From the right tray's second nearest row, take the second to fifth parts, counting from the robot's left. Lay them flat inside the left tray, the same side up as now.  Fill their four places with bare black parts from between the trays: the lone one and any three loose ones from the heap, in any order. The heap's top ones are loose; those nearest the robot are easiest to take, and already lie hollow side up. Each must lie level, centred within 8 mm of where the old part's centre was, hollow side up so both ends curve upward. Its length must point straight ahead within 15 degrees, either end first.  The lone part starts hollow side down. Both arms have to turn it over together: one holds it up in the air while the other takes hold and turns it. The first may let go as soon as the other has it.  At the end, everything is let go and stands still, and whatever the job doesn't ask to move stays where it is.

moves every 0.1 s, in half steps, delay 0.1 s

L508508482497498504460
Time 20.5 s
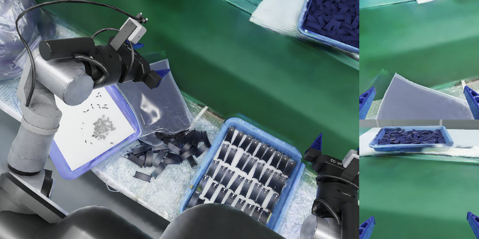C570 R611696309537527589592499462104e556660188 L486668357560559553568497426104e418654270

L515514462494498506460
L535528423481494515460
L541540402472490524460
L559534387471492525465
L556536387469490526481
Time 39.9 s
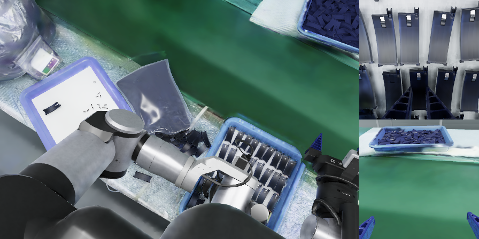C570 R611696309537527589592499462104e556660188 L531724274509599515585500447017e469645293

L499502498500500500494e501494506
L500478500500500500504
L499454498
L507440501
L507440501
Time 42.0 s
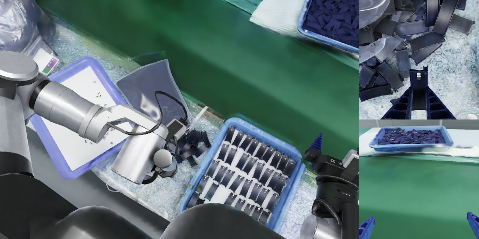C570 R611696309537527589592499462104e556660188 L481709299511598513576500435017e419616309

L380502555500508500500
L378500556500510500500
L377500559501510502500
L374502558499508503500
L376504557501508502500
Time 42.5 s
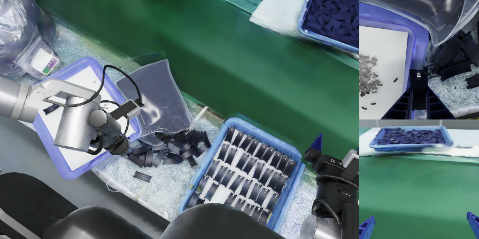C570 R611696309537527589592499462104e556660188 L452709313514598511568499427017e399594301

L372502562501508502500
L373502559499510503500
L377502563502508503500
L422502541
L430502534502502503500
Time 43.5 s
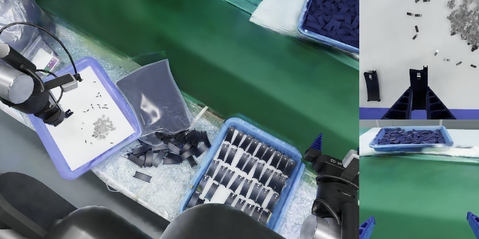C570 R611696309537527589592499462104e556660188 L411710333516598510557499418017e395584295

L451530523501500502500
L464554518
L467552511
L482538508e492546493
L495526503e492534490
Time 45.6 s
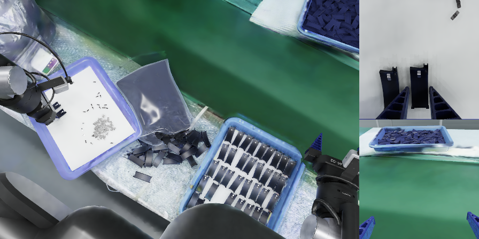C570 R611696309537527589592499462104e556660188 L402722337515598510557500418026e394596295

L525442491500494500500
L546434479500486500500
L565456473502484499500
L561482473501488497500
L562494468500488496500
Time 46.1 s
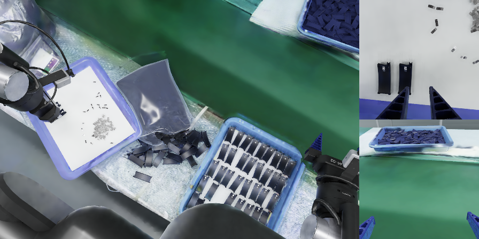C570 R611696309537527589592499462104e556660188 L412710332513598512566500425026e394583295

L552492478503488498500
L566496470501486497500
L560496476501486497500
L577498469501484497500
L560498476502486499500
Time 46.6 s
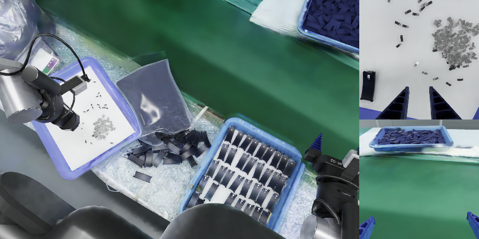C570 R611696309537527589592499462104e556660188 L425710326511598516578502437026e395584295

L585498467503482496500
L600498458503472496500
L627496445503472494500
L620496449504472495500
L622496448503472494500e522616511
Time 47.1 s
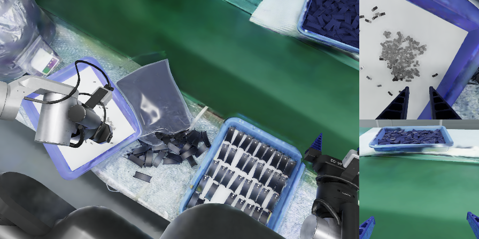C570 R611696309537527589592499462104e556660188 L449710316507597521591502459026e398598298

L620496449504470495500e538634506
L613504451503470496500
L610512455503474496500
L576522472503484496500
L547528481501492497500
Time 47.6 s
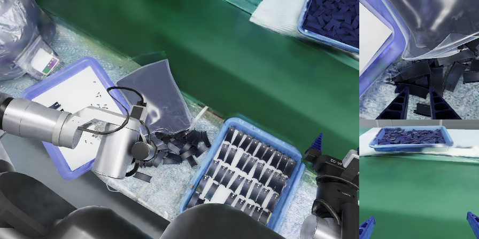C570 R611696309537527589592499462104e556660188 L476713304505597525598500481026e409625300

L514518497
L506506499e505514493
L500500504e499506494
hold
hold
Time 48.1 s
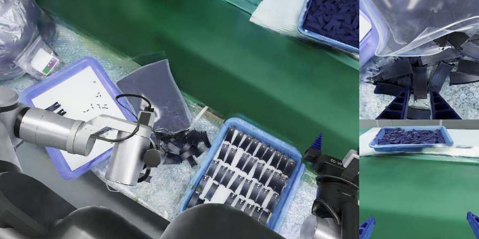C570 R611696309537527589592499462104e556660188 L477715303504597525599500483026e413631298

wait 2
L502514499
L501528497500498500500
L499532494
L497528495
L498520497
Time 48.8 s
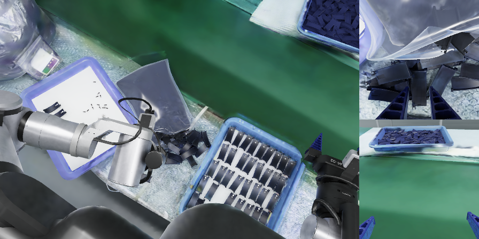C570 R611696309537527589592499462104e556660188 L478720303504597526599500484026e414633297

L498516497
L501510497
L501508497
L499504498500500500485
L499502498500500500485
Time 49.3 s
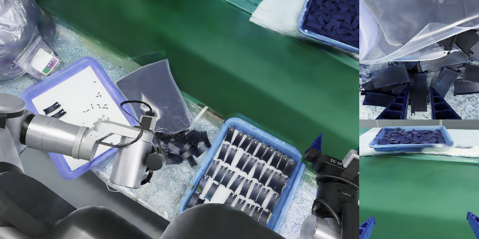C570 R611696309537527589592499462104e556660188 L477723303504597526599500484019e414635296

L499502498500500500492
L501502497500500500494
L501502497500500500494
L501502497500500500494
L502498495500500500504
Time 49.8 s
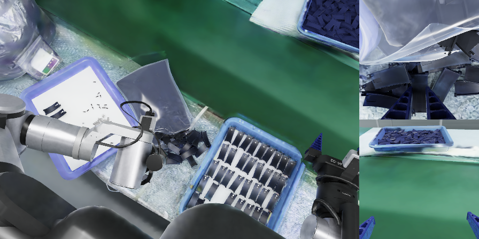C570 R611696309537527589592499462104e556660188 L477723303504596526599500484017e414635296

L505496493
L510492490
L513490490
L515476490
L515466490
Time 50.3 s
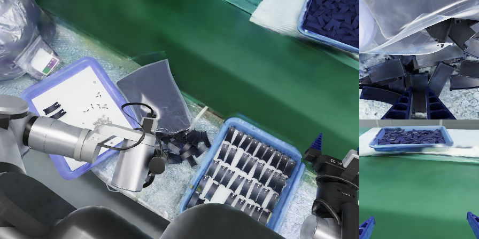C570 R611696309537527589592499462104e556660188 L478720301503597526599501485017e415635297

L513454495
L509446500
L506464503
L506486503
hold
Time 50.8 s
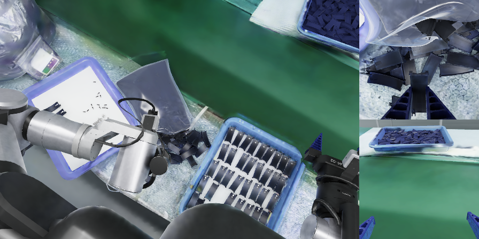C570 R611696309537527589592499462104e556660188 L480712300504597526599500484017e417634299

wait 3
L518490492
L535484485
L572486465493518499500
L594494455489532504500
L608498452489538504500
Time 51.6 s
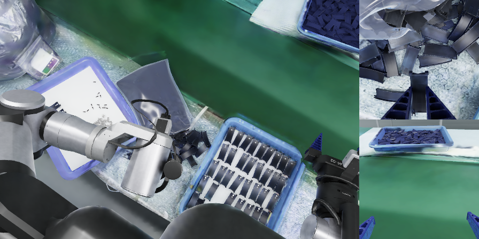C570 R611696309537527589592499462104e556660188 L493710293505598521596500473017e429638300

L610500451489540504500e621506520
L612500450489536504500e624496514
L613500453491532505500
L604510456495518503500
L592516460
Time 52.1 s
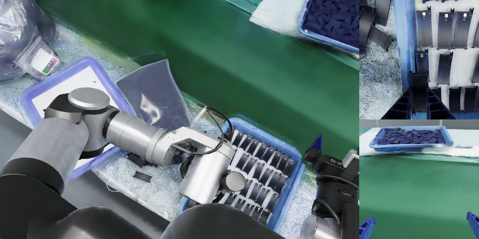C570 R611696309537527589592499462104e556660188 L519710281507599510585499448017e455640301

L564538471
L545556482e548500480
L517554493e526496490
L506540499
L501528502
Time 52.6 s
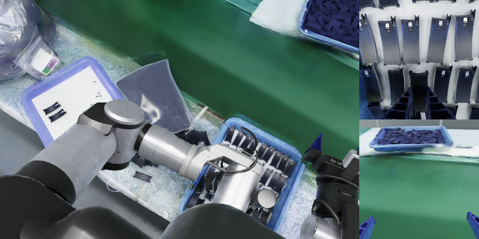C570 R611696309537527589592499462104e556660188 L532719275507599509585499447017e470641296

L499520498
L499514498
L498512497
L497508499500500500514
L497504499500500500507
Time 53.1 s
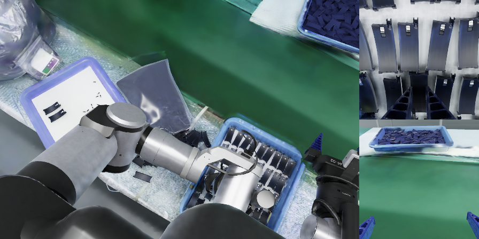C570 R611696309537527589592499462104e556660188 L532723275507599510585499447021e470642295

hold
hold
hold
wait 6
L501486497
L503470496
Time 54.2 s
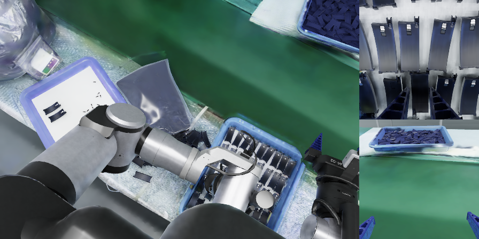C570 R611696309537527589592499462104e556660188 L531723275506599510585500447025e471642294

L515462490503504498500
L523464483507508496500
L528476473506510494500
L528486473504510495500e533482498
L516494484503506498500e524482503
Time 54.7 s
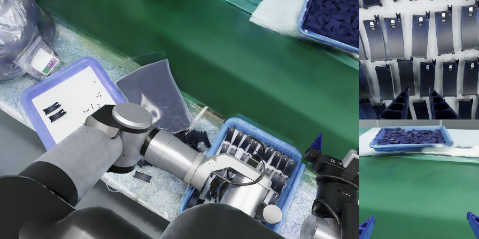C570 R611696309537527589592499462104e556660188 L536716270510599513581499442025e474641294

L507496501
hold
hold
hold
L501514502
L501528502
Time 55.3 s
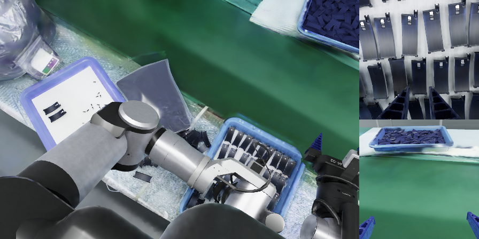C570 R611696309537527589592499462104e556660188 L537717270510598514581500441025e476639294

L500532500
L497530499
L499522498
L497516499
L499510498
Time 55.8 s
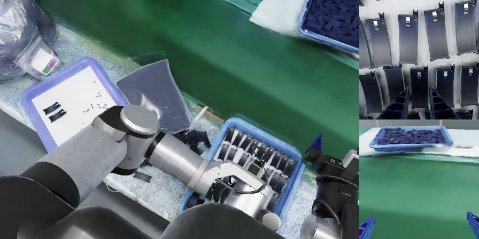C570 R611696309537527589592499462104e556660188 L537723270510598514581500441025e476640293

L499508498
L501506497500500500486e505492504
L499504498500500500486e506492506
L498502501500500500492
L498502501500500500494
